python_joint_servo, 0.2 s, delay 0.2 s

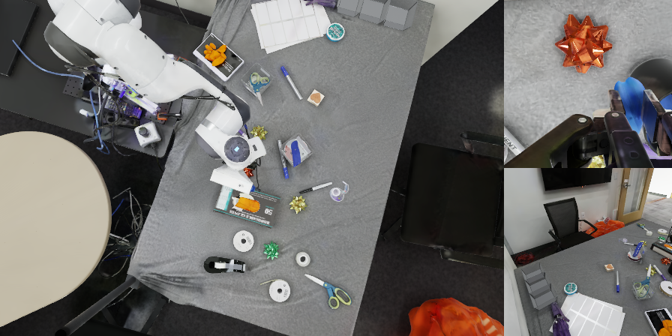R joints -35 17 10 -125 -4 139 -110, 499 -228 142, -4 3 -100, -100 7 4, 21. Camera 601 -371 1312, -4 12 -99, 96 30 0
arm.servo_j([-0.607, 0.303, 0.176, -2.174, -0.062, 2.429, -1.911])
arm.gripper.move(0.021)

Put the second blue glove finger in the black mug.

arm.servo_j([-0.603, 0.147, 0.187, -2.424, -0.041, 2.574, -1.871])
arm.gripper.move(0.000)
